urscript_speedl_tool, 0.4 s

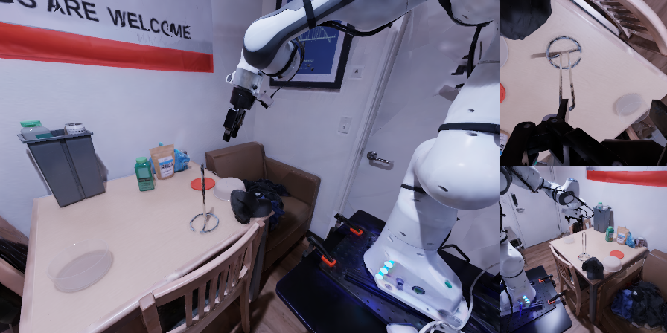R -61 181 613, -27 96 -7, -18 -12 -98, 88. Camera 620, 2 42 91, 100 -6 0

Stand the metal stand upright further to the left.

speedl(in_tool([-0.079, -0.062, 0.091, 0.03, 0.00, -0.41]), a=5)
rq_move(0)
